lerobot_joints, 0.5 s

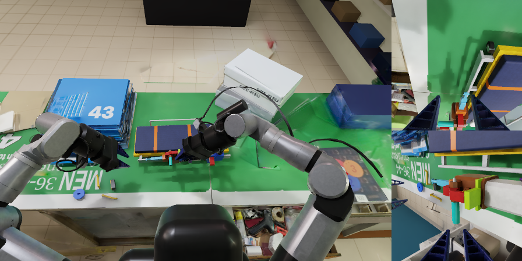R joints 55 -154 -78 -90 -158 52 -62, 402 15 187, 7 70 -71, 5 -71 -70, 18. L joints -100 89 -72 -90 -51 -81 139, 404 208 171, 10 -42 -90, 98 19 2, 39. Camera -5 -1 922, 59 -6 -81, -4 -100 4
{"right_j1.pos": 54.8, "right_j2.pos": -154.5, "right_j3.pos": -78.2, "right_j4.pos": -90.3, "right_j5.pos": -157.8, "right_j6.pos": 52.1, "right_j7.pos": -61.7, "right_grip.pos": 17, "left_j1.pos": -100.0, "left_j2.pos": 88.5, "left_j3.pos": -72.1, "left_j4.pos": -90.2, "left_j5.pos": -50.9, "left_j6.pos": -80.7, "left_j7.pos": 139.3, "left_grip.pos": 38}

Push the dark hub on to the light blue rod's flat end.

{"right_j1.pos": 54.8, "right_j2.pos": -154.6, "right_j3.pos": -78.2, "right_j4.pos": -90.3, "right_j5.pos": -157.9, "right_j6.pos": 52.2, "right_j7.pos": -61.8, "right_grip.pos": 16, "left_j1.pos": -91.9, "left_j2.pos": 95.9, "left_j3.pos": -78.5, "left_j4.pos": -97.7, "left_j5.pos": -59.4, "left_j6.pos": -75.4, "left_j7.pos": 141.9, "left_grip.pos": 56}
